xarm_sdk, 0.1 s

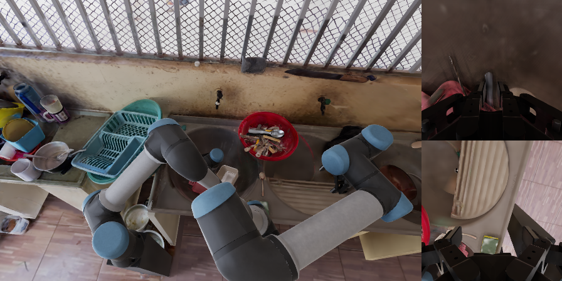R 267 -494 294, -2 3 -100, -97 -23 2, 85. L 494 -8 -220, 6 18 -98, 45 -88 -14, 19. Camera -118 -49 1072, 56 2 -83, 8 -100 2
right.set_servo_cartesian([266.7, -494.3, 293.8, 179.1, 2.2, -76.8])
right.set_gripper_position(850)
left.set_servo_cartesian([494.4, -8.2, -220.4, -172.0, -7.7, 25.8])
left.set_gripper_position(186)

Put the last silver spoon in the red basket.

right.set_servo_cartesian([266.8, -494.4, 293.8, 179.1, 2.2, -76.8])
left.set_servo_cartesian([493.2, -5.3, -222.5, -172.0, -7.4, 25.8])
left.set_gripper_position(0)
